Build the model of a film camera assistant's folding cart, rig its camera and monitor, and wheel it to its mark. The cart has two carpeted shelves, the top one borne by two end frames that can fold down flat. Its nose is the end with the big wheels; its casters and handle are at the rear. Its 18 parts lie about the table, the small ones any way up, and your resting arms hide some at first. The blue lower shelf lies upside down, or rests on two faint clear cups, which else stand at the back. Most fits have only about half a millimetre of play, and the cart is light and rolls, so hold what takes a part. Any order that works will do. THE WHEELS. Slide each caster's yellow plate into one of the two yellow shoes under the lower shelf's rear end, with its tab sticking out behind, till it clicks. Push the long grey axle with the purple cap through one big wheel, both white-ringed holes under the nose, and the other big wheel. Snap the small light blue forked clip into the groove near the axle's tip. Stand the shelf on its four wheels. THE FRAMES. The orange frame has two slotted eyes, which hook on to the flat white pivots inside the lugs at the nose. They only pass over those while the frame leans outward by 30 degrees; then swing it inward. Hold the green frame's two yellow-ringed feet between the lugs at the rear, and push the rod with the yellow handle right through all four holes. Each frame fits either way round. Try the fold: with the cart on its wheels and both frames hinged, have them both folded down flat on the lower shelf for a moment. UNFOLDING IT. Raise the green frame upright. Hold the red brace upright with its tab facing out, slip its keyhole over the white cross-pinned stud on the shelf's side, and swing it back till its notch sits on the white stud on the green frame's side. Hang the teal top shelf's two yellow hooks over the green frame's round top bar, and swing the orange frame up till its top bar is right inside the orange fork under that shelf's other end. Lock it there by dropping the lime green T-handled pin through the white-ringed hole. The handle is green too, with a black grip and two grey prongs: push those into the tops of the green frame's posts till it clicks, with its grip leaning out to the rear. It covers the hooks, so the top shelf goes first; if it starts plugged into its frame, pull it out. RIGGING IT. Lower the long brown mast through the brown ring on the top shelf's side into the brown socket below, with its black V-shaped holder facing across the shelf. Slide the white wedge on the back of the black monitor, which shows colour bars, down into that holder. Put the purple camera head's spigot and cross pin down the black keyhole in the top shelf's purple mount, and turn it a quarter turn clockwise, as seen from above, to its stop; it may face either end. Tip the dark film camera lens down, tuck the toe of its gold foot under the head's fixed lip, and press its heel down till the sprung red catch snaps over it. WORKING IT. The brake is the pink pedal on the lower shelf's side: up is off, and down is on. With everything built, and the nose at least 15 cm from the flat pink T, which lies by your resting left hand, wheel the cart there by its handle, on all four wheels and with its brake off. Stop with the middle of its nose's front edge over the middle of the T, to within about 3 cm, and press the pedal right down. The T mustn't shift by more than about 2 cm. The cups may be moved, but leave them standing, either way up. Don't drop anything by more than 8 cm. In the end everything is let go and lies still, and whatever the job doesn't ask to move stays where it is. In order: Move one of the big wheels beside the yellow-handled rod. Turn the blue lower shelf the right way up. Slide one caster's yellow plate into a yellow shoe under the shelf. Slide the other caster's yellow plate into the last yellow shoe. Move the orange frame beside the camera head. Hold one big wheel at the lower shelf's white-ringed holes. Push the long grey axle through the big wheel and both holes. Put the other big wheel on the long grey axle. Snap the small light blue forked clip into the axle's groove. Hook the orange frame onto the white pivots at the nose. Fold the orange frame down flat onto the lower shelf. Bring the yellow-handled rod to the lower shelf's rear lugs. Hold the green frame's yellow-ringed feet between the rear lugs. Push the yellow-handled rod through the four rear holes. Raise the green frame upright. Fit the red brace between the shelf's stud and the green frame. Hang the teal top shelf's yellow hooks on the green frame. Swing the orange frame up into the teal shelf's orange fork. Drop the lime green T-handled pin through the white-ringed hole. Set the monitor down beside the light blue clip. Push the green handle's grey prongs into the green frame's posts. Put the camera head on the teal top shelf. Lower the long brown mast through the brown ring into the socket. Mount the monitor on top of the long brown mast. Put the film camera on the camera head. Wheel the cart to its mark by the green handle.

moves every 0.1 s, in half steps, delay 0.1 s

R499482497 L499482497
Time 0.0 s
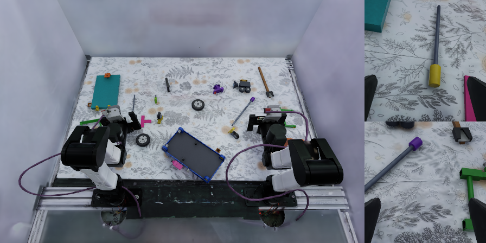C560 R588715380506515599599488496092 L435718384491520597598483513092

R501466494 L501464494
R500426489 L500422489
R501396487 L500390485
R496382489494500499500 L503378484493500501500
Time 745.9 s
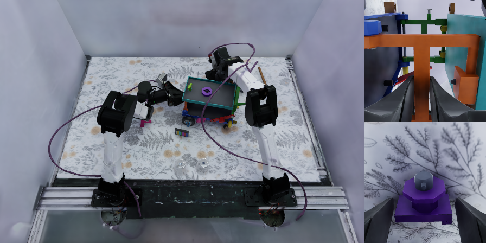C560 R544731427488591539595498532051 L508702401595501530501400501014

R501502498498502499460
R501502498498502499460
R501502498498502499460
hold
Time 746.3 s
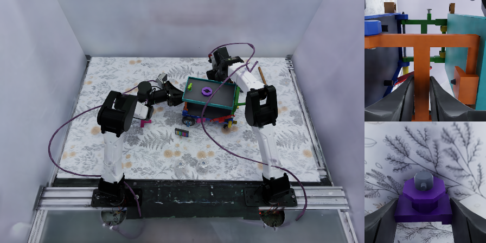C560 R544731427488591539595498532051 L508702401595501531501400501014

hold
hold
hold
hold
R505484493
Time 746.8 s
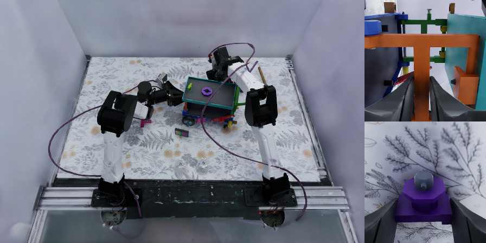C560 R544731427489591539595498532051 L508702401595501531501400501014

R508466491
R538446488496494498490
R564428488496490498490
R586428492501480498490
R598434490503470497490
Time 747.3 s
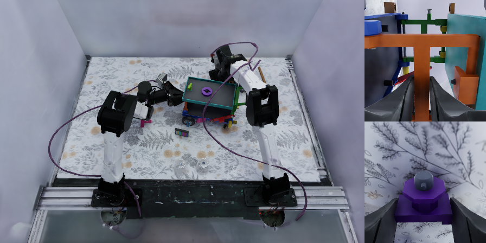C560 R551729426490593534595499532051 L508702401595501531501400501014

R587436485505464498490
R574442471506452501490
R565452461508444501490
R542460464507450503490
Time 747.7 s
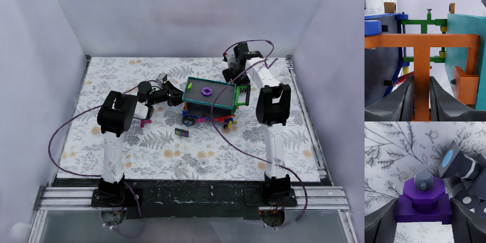C560 R566727422486595529589499545051 L508702401595501531501400501014

R540464467512446503490
R541466470517442505490
R548474455515436506490
R554474451517432507490
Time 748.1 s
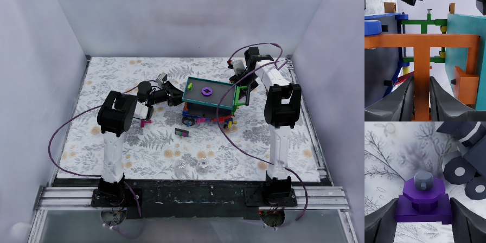C560 R575728413479595522578502563051 L508702401595501531501400501014

R555472458520430509490
R548476455520430509490
R525474472518444508490
R517478475518448508490
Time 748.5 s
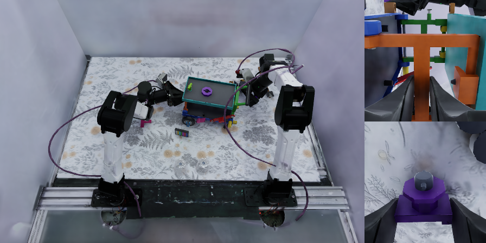C560 R586729405471594518559503580051 L508702401595501531501400501014

R512482477516454509490
R512488468514456508490
R506492476512466507490
R501492483512474507490
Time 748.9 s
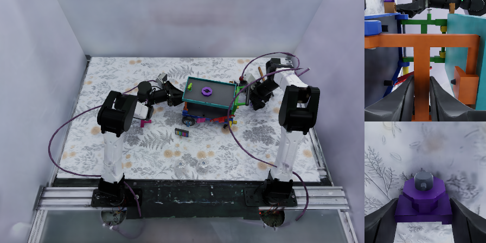C560 R589731402466593515545502589051 L508702401595501531501400501014

R497498488508480506490
R495500487507484503490
R494506489505488504490
R492512488505492504490
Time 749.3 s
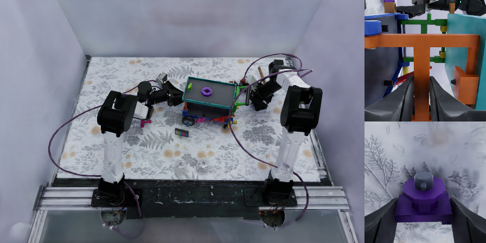C560 R590731402464592516540500592051 L508702401595501531501400501014

R492516488503494503490
R492520488503494503490
R492520488501494503490
R492520488499494502490
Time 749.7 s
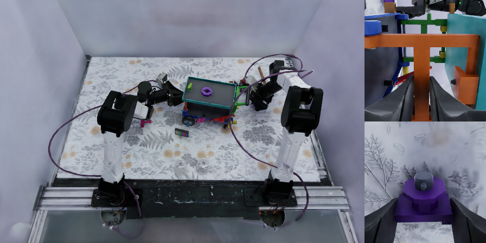C560 R590731402464592517540499592051 L508702401595501531501400501014

R492520488499494502490
R492520488499494502490
R494520489499494502490
R492520488499494502490
R494518489499494502490
